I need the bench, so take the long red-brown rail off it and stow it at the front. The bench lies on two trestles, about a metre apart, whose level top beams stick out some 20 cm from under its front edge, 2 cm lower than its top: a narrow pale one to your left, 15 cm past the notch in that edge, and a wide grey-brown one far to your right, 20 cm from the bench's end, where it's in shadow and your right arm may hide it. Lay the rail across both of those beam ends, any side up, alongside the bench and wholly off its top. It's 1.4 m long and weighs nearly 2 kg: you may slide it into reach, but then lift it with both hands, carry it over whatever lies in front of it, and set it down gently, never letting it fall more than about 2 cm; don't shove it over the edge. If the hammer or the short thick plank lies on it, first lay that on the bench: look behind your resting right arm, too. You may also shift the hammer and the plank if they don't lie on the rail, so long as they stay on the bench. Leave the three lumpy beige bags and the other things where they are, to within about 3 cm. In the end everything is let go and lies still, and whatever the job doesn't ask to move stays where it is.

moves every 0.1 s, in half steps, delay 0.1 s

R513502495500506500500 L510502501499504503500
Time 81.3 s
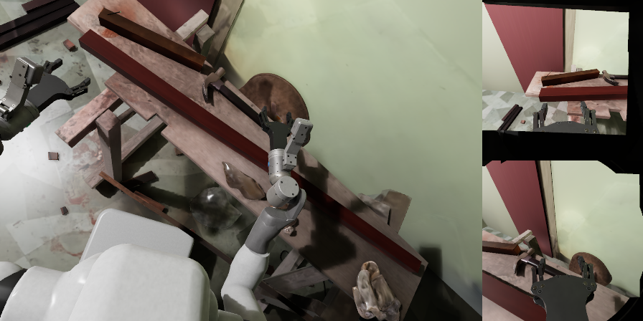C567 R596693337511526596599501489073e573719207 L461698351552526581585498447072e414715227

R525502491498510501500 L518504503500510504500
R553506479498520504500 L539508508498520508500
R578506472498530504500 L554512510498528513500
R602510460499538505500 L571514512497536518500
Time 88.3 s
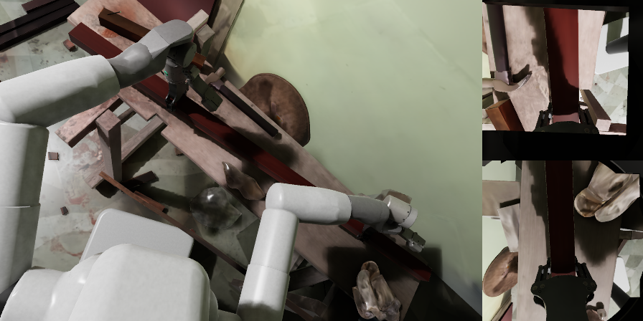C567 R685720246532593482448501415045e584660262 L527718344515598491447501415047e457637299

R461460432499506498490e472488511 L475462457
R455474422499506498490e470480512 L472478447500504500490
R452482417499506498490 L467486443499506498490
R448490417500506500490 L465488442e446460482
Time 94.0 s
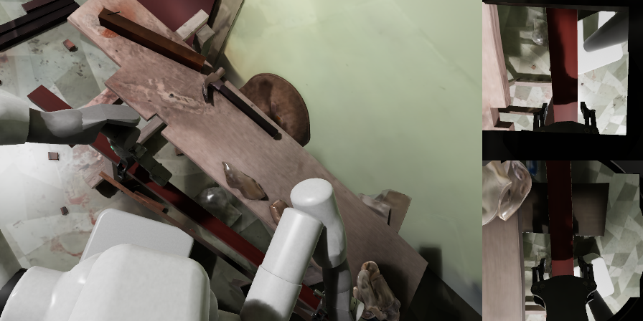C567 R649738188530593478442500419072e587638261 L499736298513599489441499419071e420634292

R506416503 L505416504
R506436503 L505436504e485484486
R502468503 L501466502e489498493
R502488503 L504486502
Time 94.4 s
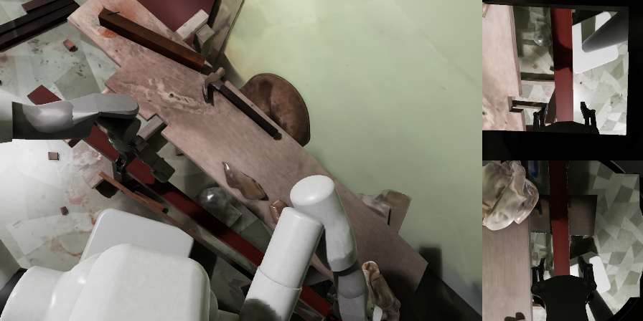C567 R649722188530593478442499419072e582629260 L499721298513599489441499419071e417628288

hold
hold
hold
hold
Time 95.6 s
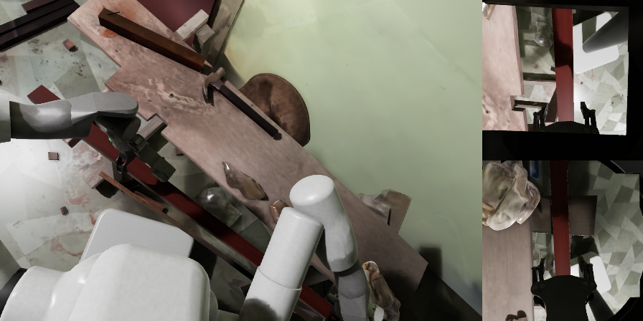C567 R649721189531593478442500419072e582628260 L499719299514599490441500419071e416628288

done
